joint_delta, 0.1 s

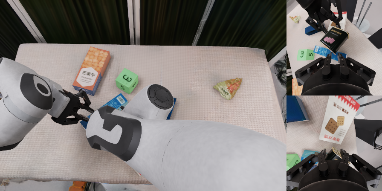R joints 25 6 15 -149 57 160 62, 348 60 92, -2 39 -92, -86 46 21, 53. L joints 10 0 -10 -150 -44 137 119, 404 172 119, -6 -48 -88, -80 55 -25, 23. Camera 168 -22 837, 39 -1 -92, -1 -100 0

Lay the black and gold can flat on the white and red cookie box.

R463404501426626444256501 L436405443384345551437501
